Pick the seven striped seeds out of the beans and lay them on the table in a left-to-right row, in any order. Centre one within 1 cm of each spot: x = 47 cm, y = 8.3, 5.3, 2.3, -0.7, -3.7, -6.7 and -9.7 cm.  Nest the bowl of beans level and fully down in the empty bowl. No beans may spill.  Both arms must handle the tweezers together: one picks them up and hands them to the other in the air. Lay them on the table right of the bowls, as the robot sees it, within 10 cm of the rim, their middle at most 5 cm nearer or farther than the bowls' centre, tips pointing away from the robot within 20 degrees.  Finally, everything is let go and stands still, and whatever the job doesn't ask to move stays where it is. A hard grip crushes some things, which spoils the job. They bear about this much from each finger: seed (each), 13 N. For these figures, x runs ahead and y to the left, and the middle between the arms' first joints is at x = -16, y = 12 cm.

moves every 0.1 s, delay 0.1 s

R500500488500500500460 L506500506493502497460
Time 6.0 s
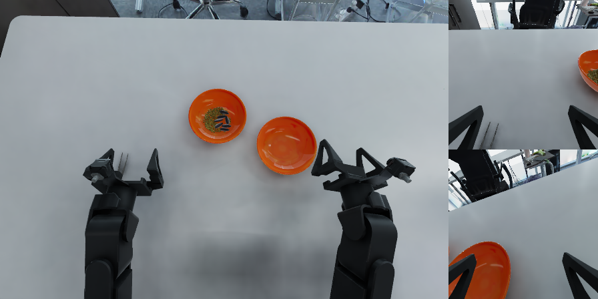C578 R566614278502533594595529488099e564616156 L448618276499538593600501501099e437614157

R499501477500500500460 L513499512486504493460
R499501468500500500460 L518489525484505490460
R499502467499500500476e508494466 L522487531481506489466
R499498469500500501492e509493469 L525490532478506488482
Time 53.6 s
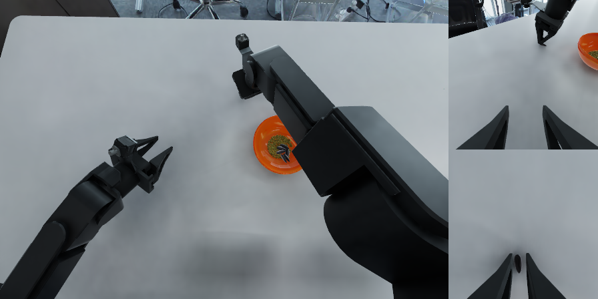C578 R518634324492597523592499539015e555556249 L467614279552547572581500442039e395590183

R496451501502506501500
R500455484503507501510
R507460469504510501510
R515477453503508501505
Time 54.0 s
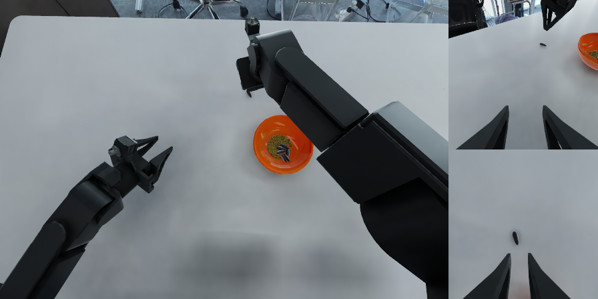C578 R522617320498597525598497520024e569557247 L467614279552547572581500442039e395590183

R518496441502507501500
R516505436501507501500
R516502439501507500500
R518497443502507500500
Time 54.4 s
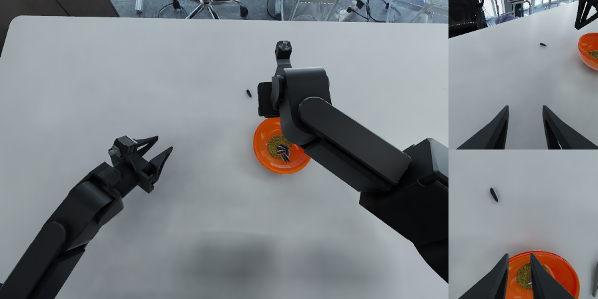C578 R532617298502597526600498501024e588563239 L467614279552547572581500442039e395590183

R520498442502508500500
R519506449501506500500e526501486
R514511457500504500500e519500489
R510516478
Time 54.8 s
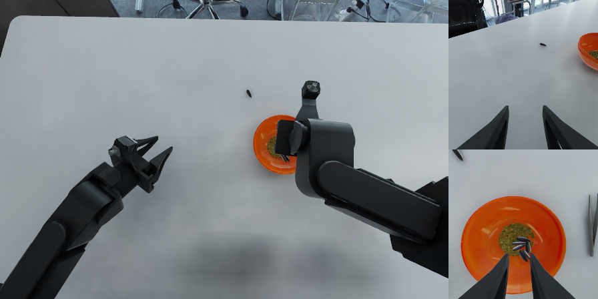C578 R541619279506596526599498486024e597567233 L467614279552547572581500442039e395590183

R504523493
R503528497
R505525503
R503516505
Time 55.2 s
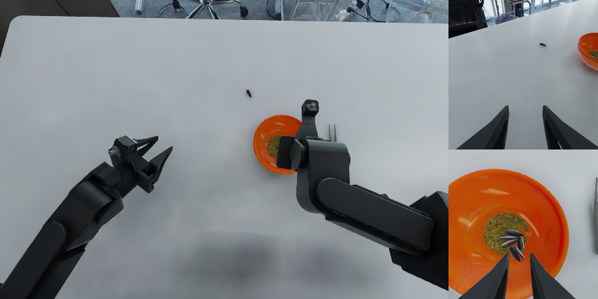C578 R543627278506596528599497488024e599570230 L467614279552547572581500442039e395590183

R499512501
R496507499
R496504498
R496502498
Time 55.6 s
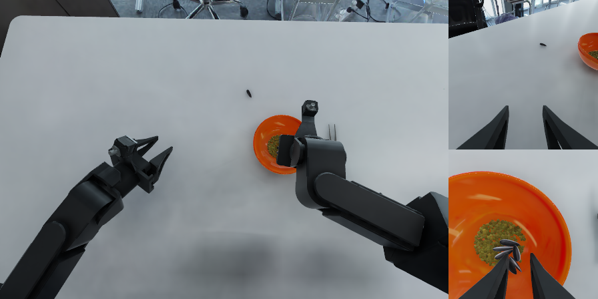C578 R543630279507596527599497487024e598572229 L467614279552547572581500442039e395590183

R497502498
R496502498
R497502498
R498501499
hold
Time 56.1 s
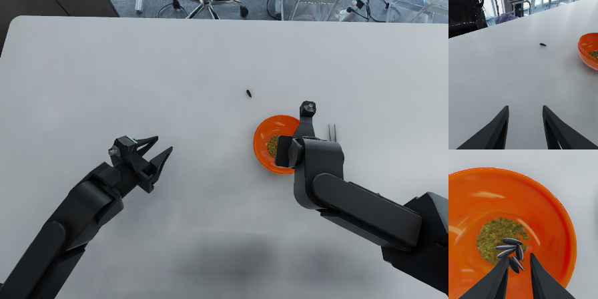C578 R542630279506596527599497488024e598573228 L467614279552547572581500442039e395590183

hold
R500503501500495501489
R500506501500490502489
R506507501500495501494
R512508502
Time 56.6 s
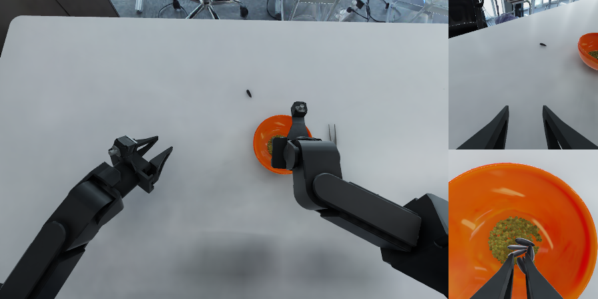C578 R539632279500596528600500499012e598574228 L467614279552547572581500442039e395590183

R512505503
R509502501
R508500501
R507500501
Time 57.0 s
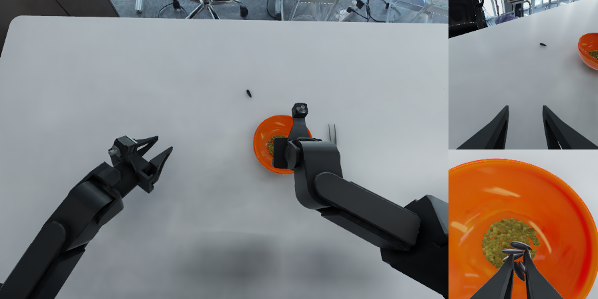C578 R540633279501596528600500498012e599574227 L467614279552547572581500442039e395590183

R507500501
R507500501
R507500501
R505500501
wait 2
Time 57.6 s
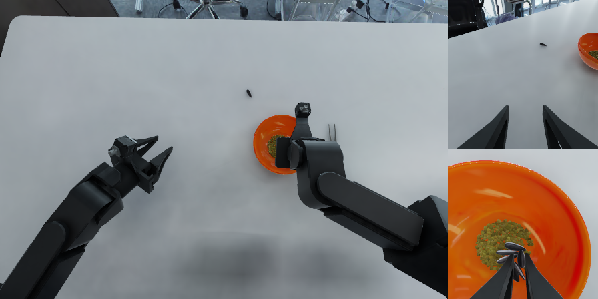C578 R542633279502596528600499497012e600574226 L467614279552547572581500442039e395590183

hold
R502500500
R503500500
R501503500
R498505499
R497505498
